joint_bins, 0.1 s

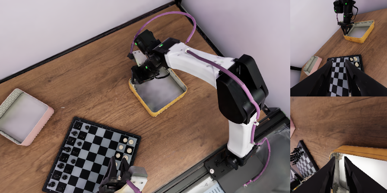R joints 11 120 89 -42 -23 14, 441 -152 59, 19 44 -88, 6 -90 -44, 20. L joints -75 61 34 -6 -45 8, 192 45 195, 84 -39 -38, -54 -67 -50, 29. Camera 152 -9 750, 29 -19 -94, -52 -86 2

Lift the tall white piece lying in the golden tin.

128 129 127 130 128 129 58 128 128 128 128 128 128 89
